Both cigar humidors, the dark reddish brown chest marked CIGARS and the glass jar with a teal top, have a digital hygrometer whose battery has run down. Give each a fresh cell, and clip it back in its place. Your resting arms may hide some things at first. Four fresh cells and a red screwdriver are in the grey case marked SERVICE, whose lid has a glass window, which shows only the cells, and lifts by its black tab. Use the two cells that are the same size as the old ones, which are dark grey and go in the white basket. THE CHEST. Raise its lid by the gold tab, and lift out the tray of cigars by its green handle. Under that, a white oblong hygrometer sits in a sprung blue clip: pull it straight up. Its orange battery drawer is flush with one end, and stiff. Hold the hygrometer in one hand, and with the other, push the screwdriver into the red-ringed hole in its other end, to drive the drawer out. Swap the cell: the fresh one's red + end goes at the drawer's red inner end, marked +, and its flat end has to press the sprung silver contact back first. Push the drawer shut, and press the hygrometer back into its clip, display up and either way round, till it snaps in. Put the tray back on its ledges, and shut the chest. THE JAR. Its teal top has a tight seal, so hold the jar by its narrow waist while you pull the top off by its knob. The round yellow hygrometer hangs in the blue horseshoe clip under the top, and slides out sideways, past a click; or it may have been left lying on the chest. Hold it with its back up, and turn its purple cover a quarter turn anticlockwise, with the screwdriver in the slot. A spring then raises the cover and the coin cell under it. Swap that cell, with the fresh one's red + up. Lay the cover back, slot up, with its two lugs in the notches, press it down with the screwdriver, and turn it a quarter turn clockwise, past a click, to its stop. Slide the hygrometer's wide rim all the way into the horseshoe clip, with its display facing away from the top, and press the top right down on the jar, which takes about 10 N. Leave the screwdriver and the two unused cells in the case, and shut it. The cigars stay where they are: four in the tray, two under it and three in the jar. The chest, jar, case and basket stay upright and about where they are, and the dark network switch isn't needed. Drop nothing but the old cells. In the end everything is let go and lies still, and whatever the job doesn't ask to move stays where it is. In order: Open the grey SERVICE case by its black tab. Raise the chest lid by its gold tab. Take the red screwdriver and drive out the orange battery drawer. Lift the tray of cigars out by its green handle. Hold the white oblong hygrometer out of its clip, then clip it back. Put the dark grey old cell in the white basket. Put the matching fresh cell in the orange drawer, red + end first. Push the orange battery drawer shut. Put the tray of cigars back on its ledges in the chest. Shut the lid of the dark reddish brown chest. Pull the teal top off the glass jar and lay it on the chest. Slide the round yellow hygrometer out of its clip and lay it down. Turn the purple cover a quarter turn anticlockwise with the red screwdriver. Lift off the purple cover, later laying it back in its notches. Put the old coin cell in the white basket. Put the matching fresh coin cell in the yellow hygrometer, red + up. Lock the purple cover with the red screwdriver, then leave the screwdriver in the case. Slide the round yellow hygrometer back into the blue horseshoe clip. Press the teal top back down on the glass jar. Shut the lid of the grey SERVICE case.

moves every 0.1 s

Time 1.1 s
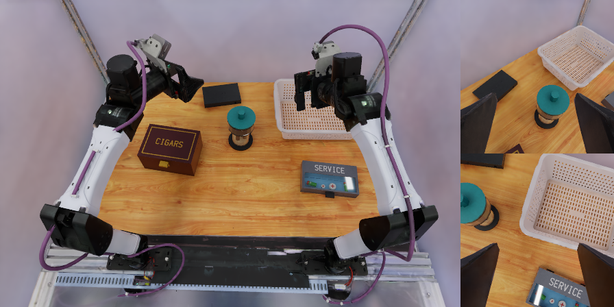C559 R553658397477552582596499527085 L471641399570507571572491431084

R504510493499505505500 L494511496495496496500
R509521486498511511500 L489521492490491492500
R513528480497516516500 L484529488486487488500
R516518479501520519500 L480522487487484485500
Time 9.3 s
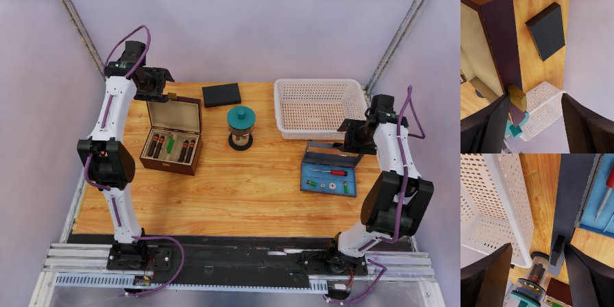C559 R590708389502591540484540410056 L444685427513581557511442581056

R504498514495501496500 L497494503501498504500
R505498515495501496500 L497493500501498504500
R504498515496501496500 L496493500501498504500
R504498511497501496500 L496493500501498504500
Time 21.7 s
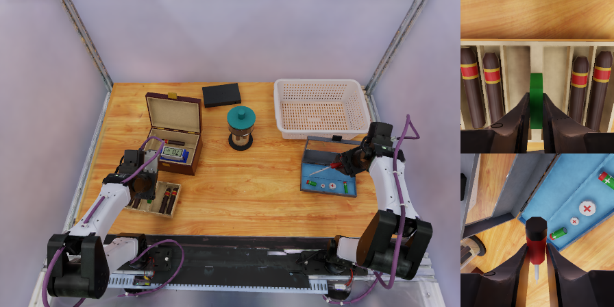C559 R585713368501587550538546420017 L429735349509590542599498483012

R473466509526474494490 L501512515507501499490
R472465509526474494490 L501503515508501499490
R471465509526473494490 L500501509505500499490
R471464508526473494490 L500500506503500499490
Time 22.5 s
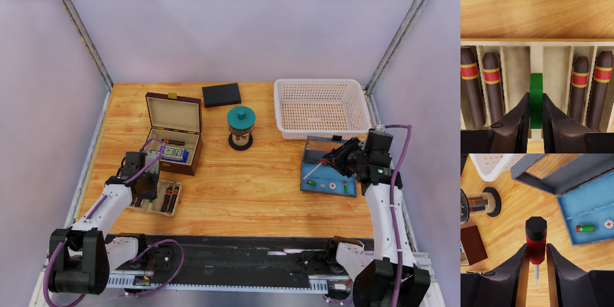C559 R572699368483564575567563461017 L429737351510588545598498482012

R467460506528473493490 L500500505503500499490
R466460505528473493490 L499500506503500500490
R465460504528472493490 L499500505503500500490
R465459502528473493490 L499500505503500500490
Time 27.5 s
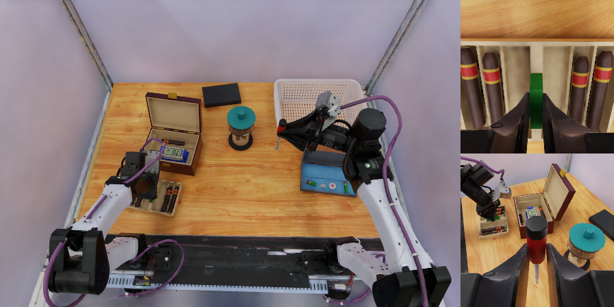C559 R528653361407500538538502593017 L429737351510588546598498482012

L499500505503500500523
L499500505503500500521
hold
L499501498
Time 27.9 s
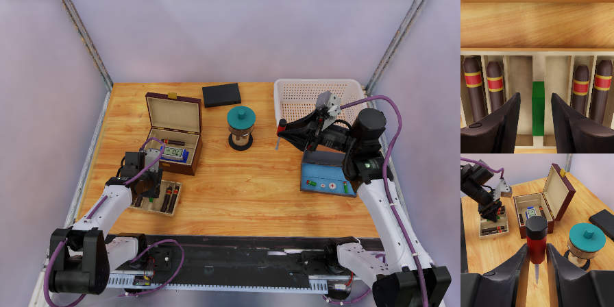C559 R528653361407500538538503593017 L429737354510586550598499482034

L500501496
L500502495
L500494495
L501487495
L500479496
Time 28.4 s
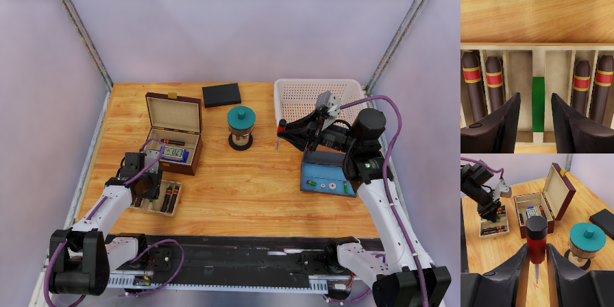C559 R528653361407501538538503593017 L429737352510587548598498482034

L501471501
L505465511499493498500
L509464516496485496500
L512467519493479494500
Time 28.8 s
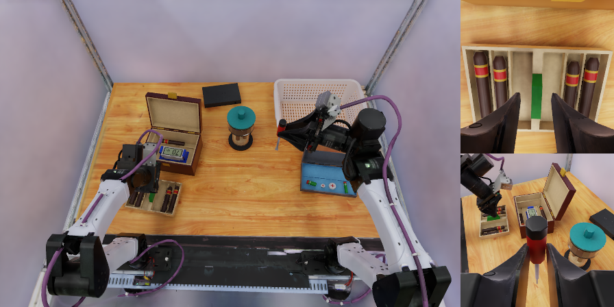C559 R528653361407501538538503593017 L430728355510587547599496487034

L513470519491474494500
L511472518490472494526
L510472519490470495526
L509471521490470495519
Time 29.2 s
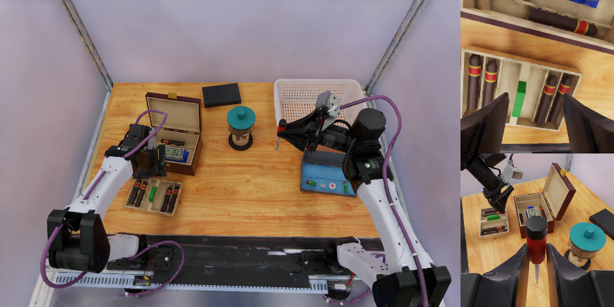C559 R528653361407501538538503593017 L434721362506590542599490507059

L509472521490470495500
L509473521490470495500
L509475521489470495500
L508477520489470495500
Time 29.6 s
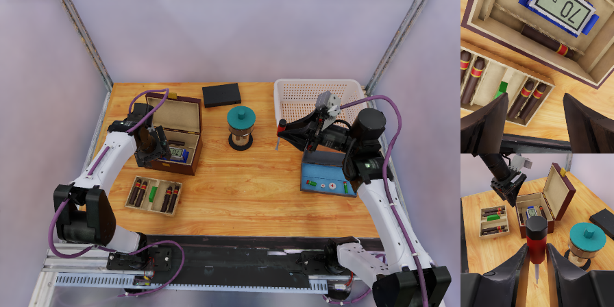C559 R528653361407501538538503593017 L437713372502594535592485536060

L508479520489470495500
L507483518489470496500
L507485518488470496500
L506490517488470496500
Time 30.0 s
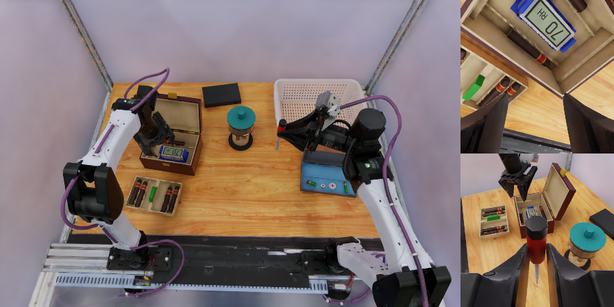C559 R528653361407501538538503593017 L440709380501596528581483556060

L505493517488471496500
L504499514488471496500
L503503513488470495500
L501510511488470495500
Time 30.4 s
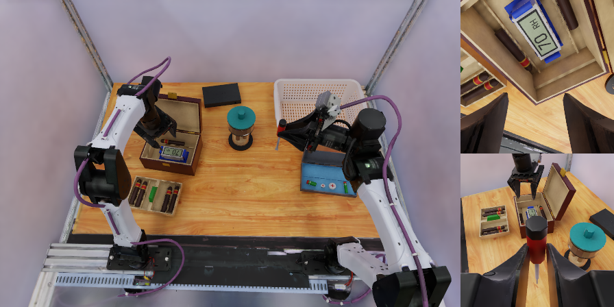C559 R528653361407501538538503593017 L441710388499599517561487578060

L501515510489470494500
L500521509489471494500
L500523507491473495500
L501519506493477496500
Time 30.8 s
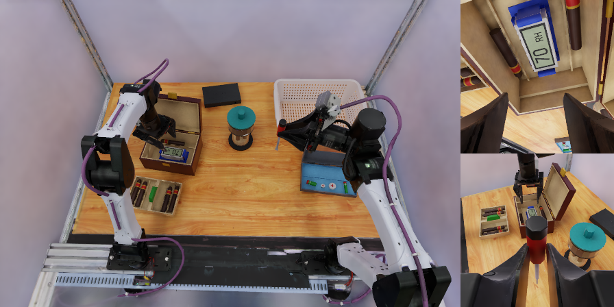C559 R528653361407501538538503593017 L441718392501600507540493591060

L501516505495481497500
L501516503496485497500
L500518500495487498500
L499518498494489498500
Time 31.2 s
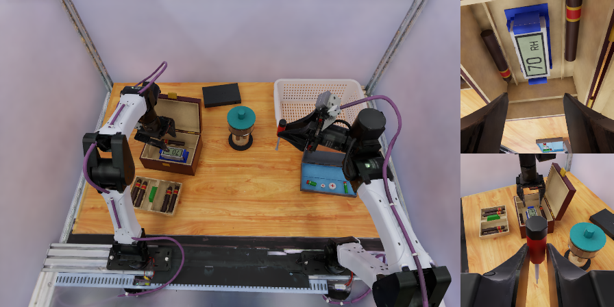C559 R528653361407501538538503593017 L441721394503600506529493595060

L499516498494491499500
L500514497495492499500
L499514496495492499500
L499514495495492499500
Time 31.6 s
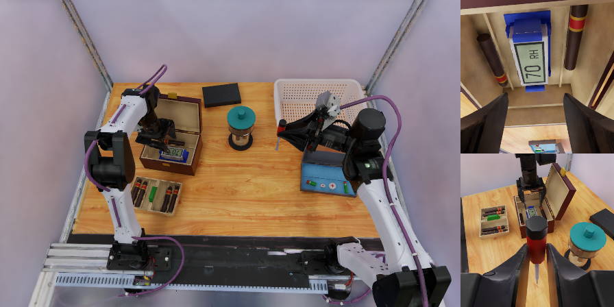C559 R528653361407501538538503593017 L441725394504600505523495597060

L499512496495493499500
L500509496495494500500
L500507495496495500500
L500505494496496500500
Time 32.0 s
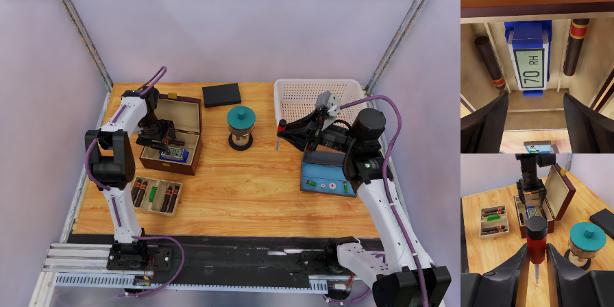C559 R528653361407501538538503593017 L440727395505600504519495598060

L500504494496497500500
L500503494496497500500
L500503495496498500500
L500502496497498500500
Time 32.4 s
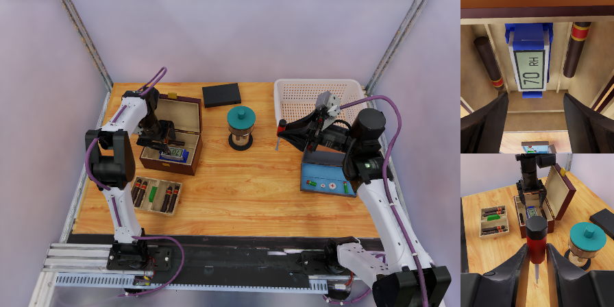C559 R528653361407501538538503593017 L440727395505600503517496598060

L500502496
L500499497
L500499498
hold
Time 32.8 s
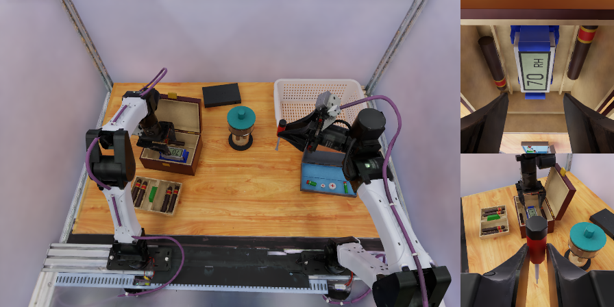C559 R528653361407501538538503593017 L440728394505600501516498599060

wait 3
L499508499
L498515498
L497518497
L498518499
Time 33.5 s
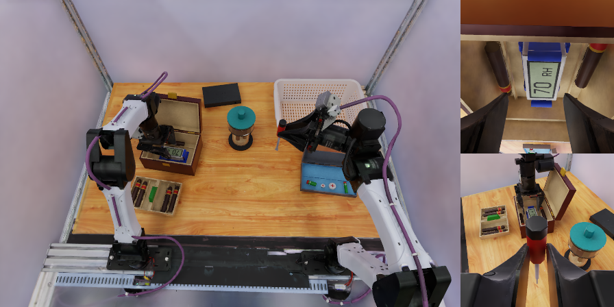C559 R528653361407501538538503593017 L440731391505600498516501599060

L498515503
L499514504503501500500
L499514504
L500514504
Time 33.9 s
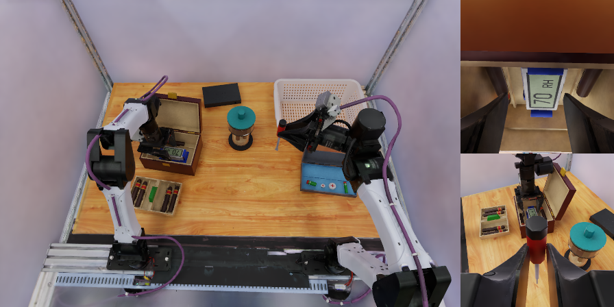C559 R528653361407501538538503593017 L440734392505600500515499599060

L500514505
L500513506
L500512506
L500509504
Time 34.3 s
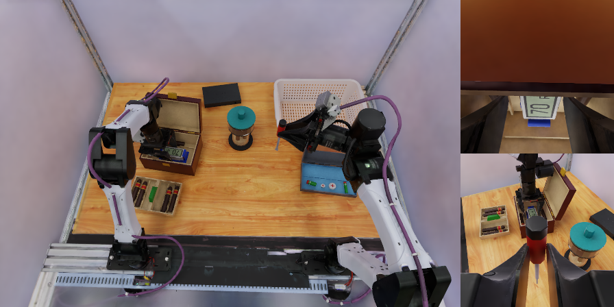C559 R528653361407501538538503593017 L440738392505600500515499599060

L500506503
L500504502
L499504501
L499504501
L500504501
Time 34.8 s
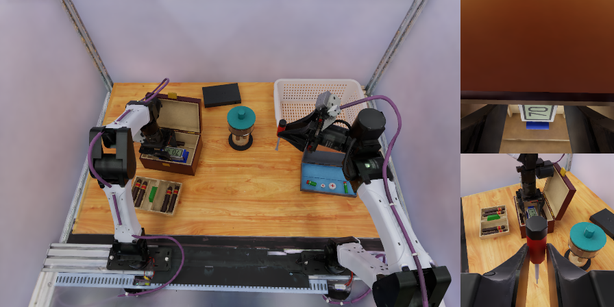C559 R528653361407501538538503593017 L440738393505600500515499599060

L500503500
L500502501
hold
hold
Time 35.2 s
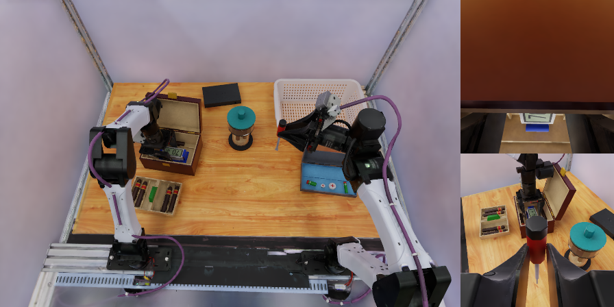C559 R528653361407501538538503593017 L440739393505600501516499599060

hold
hold
hold
R485499500500494500490 L500500500500500500460
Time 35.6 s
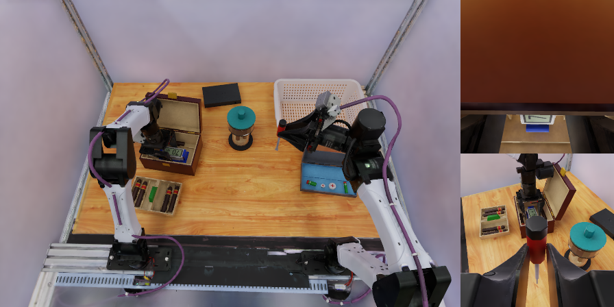C559 R528653361407501538538503593017 L440739393505600501516499599054

R469498500500487500490 L500500500500500500460
R469496501501487500490 L500500500500500500460
R463489500503484501490 L500488499500500500461
R463479498507483502490 L500477499500500500461
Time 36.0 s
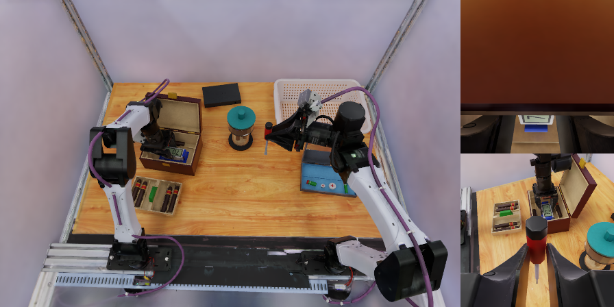C559 R518659363404505526526510596017 L440739393505600501516498599040

R466475496509484503490 L500475499500500500461
R463480495509482503490 L500465500
R462486495508482503490 L500457500
R464485495508483503490 L500456500
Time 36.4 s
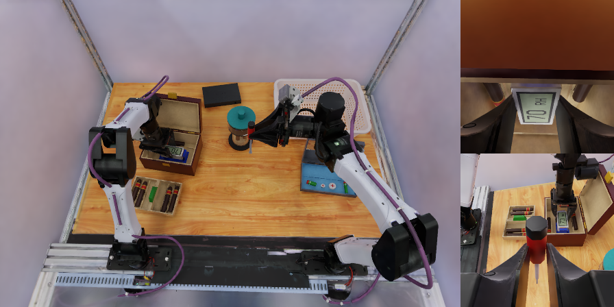C559 R507658363401504510510510599017 L440735393505600499516500599040

R475484496507488503490 L500450500
R489482496508493503490 L500445500
R497478495508496503490 L502446501509505500490
R498478495508497503490 L504451500515511499490
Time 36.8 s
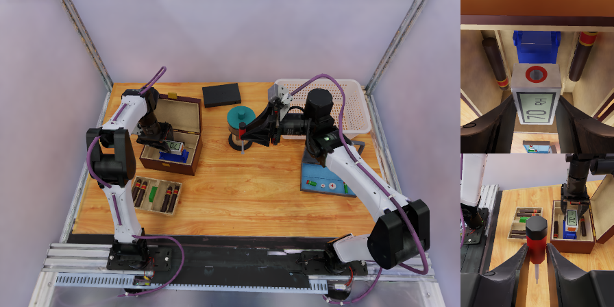C559 R503659363400503504504510599017 L440726394505600500518499598040

R498480496507497503490 L507458497520516498490
R498482496507497503490 L509465496522519498490
R498483496506498503490 L513471499523520497490
R499489497505498502490 L515473504525521497490
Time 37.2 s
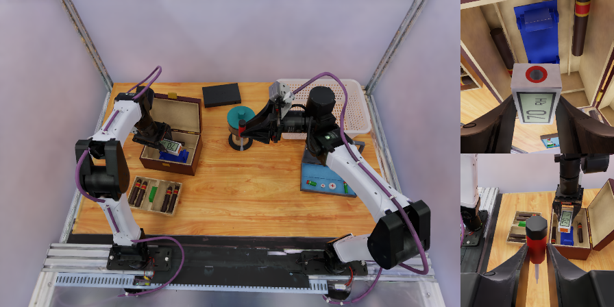C559 R502656362400501502502505600017 L440720390507599511530488595040

R499494497 L518474506526522497490
R500497498 L520473506527523497490
L521471507528523496490
L522471507528522496490
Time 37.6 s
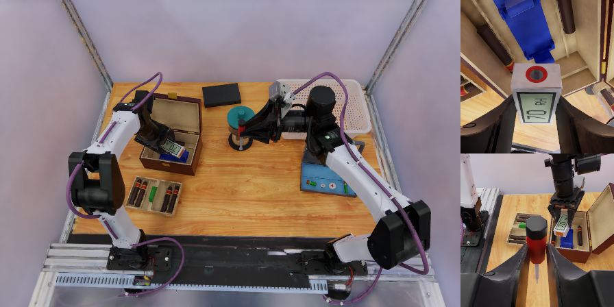C559 R502654362400500501501504600017 L444717387513595527549470582040

L523471507528522496490
L524472507528522496490
L526472507529523495490
L526472506529523495490
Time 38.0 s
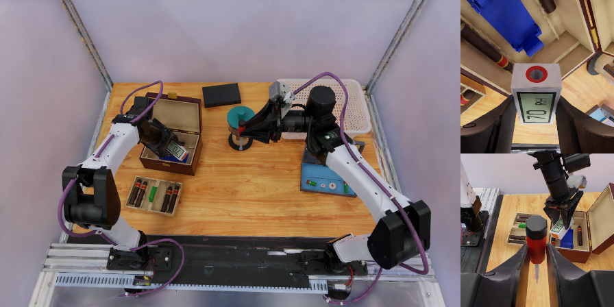C559 R502654362400500501501503600017 L448714384522589540562455565040

L528471506530523495490
L529469506530523495490
L530469506531523495490
L531468505531523495490
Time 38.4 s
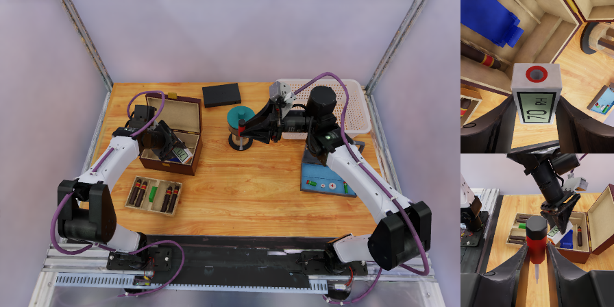C559 R502654361400500501501503600017 L454713381533580550571444543040

L531469504531523494490
L532468504531524494490
L533467504531524494490
L534466503532524494490
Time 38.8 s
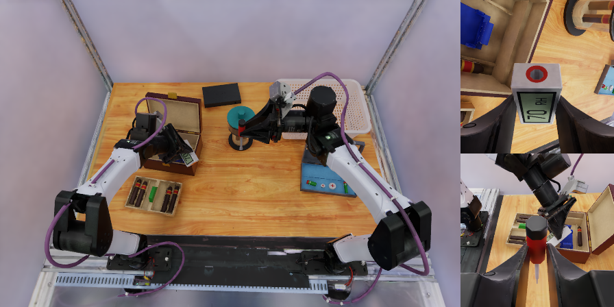C559 R502654361400500501501503600017 L459712379544571555575437521040

L534466501532524494490
L534465500532524493490
L534465500532524493490
L535464499533524493490
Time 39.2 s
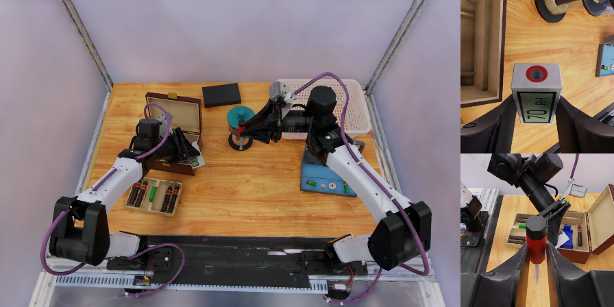C559 R502654361400500501501503600017 L467710376559558557574433491040

L535464498533524493490
L535463496533524493490
L535462496533524493490
L535462495533524492490
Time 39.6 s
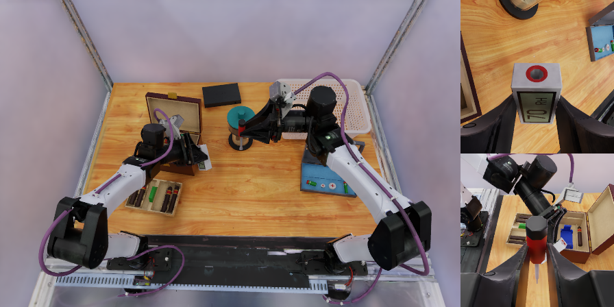C559 R502654361400500501501503600017 L474709373570547554569435468040

L535463493533524492490
L534464493533524492490
L534465492533524492490
L533467491532525493490
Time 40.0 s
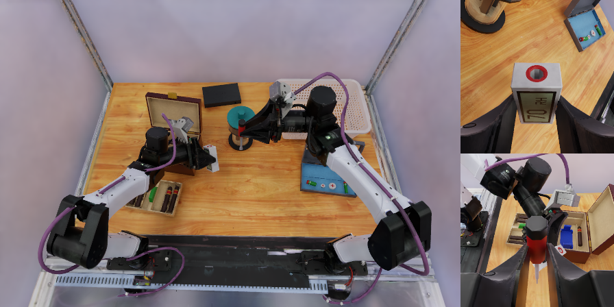C559 R502654361400500501501503600017 L482706370583532546556443440040

L533470490531525493490
L532471488530525493490
L531471487530524493490
L531472486530524493490
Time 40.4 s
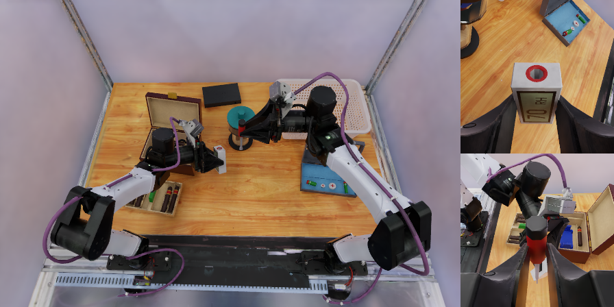C559 R502654361400500501501503600017 L490704367592522533540455420040

L530471486530524493490
L529472486530524493490
L522473490525519493490
L520470492525518492490
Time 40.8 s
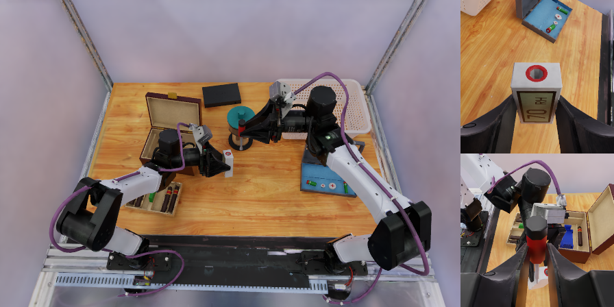C559 R502654361400500501501503600017 L495704363597516519524468408040

L519468493524516492490
L520467494524516492490
L518468495520513493490
L517467498520512493490
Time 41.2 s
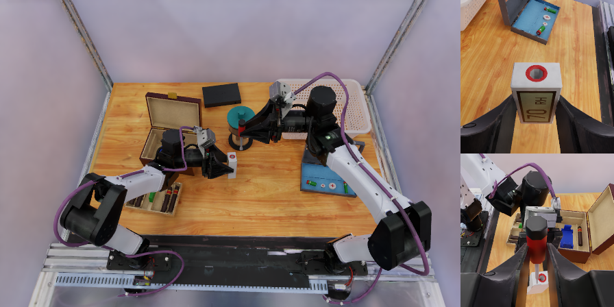C559 R502654361400500501501503600017 L498703361599513510513477403040

L515468498519512493490
L516469498519512493490
L516470497519513493490
L516471496518512493490
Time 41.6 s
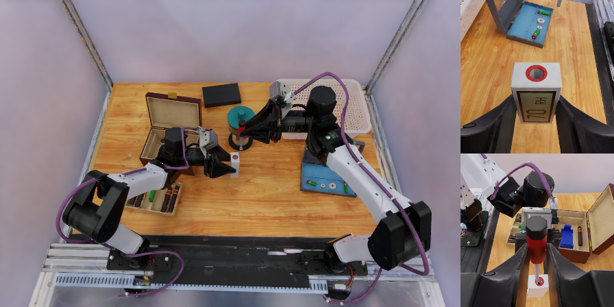C559 R502654361400500501501503600017 L501702360599511503505485401040

L513472497516510494490
L511473499514507494490
L509474500512505494490
L508475501510505494490
